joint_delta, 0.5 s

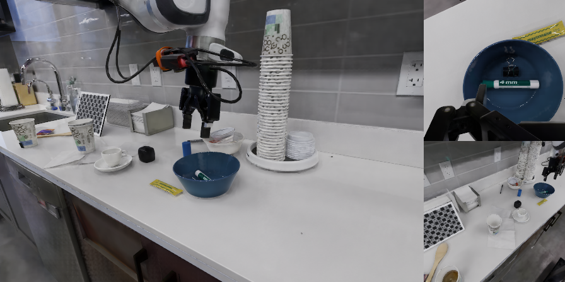R joints -17 19 -3 -99 1 106 1, 558 -191 157, -19 8 -98, 36 93 1, 88. Camera 140 -564 334, 75 57 -34, 59 -80 -5

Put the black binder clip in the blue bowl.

R502500498500493499504499
